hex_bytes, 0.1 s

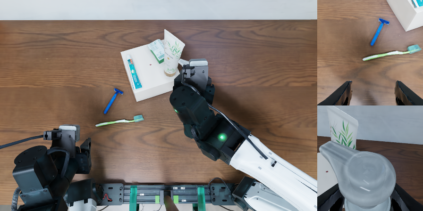R 93 515 270, 3 37 93, 100 -9 0, 43. L -219 578 88, 2 70 72, 100 0 -3, 45. Camera 788, 0 95 32, 100 0 0

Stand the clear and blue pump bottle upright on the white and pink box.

8327537B98277E67F79C68008008008008008007FE
